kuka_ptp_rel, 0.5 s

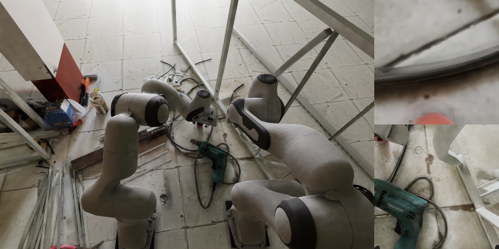R joints 1 -38 0 -159 1 119 45, 323 -253 313, -3 2 -100, 0 -100 -2, 78. L joints -9 47 -24 -107 32 147 11, 520 -77 22, 0 0 -100, -34 -94 0, 64. Camera -186 38 1127, 54 -3 -84, -4 -100 1

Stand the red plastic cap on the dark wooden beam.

L: PTP_REL {A1 -0.08, A2 -0.06, A3 0.08, A4 -0.14, A5 -0.03, A6 0.11, A7 -0.04}
L: GRIP(65.6)
